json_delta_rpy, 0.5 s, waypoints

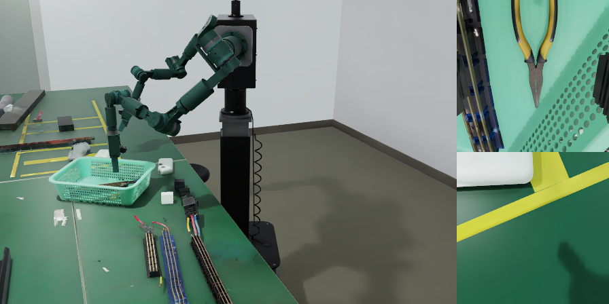R 577 -299 163, 43 -3 -90, -5 -100 1, 79. L 499 250 152, 0 0 -100, -28 96 0, 65. Base. Camera 19 2141 907, 0 -94 -34, -100 0 0

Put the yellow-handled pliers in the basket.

{"done": true}
